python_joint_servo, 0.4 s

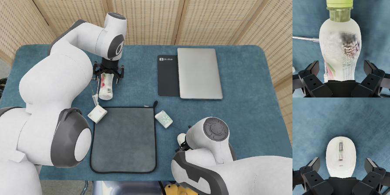R joints -8 6 14 -163 -6 169 109, 356 -202 30, 0 1 -100, -62 79 0, 85. L joints -5 55 -7 -70 15 99 -66, 643 187 39, -37 24 -90, 4 -96 -27, 85. Camera 249 -10 845, 36 0 -93, 4 -100 2
right.servo_j([-0.140, 0.104, 0.240, -2.841, -0.109, 2.944, 1.896])
right.gripper.move(0.085)
left.servo_j([-0.079, 0.959, -0.118, -1.217, 0.266, 1.731, -1.151])
left.gripper.move(0.085)

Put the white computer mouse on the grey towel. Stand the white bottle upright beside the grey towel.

right.servo_j([-0.102, 0.160, 0.184, -2.816, -0.188, 2.970, 1.958])
right.gripper.move(0.045)
left.servo_j([-0.069, 0.922, -0.119, -1.298, 0.268, 1.802, -1.160])
left.gripper.move(0.045)
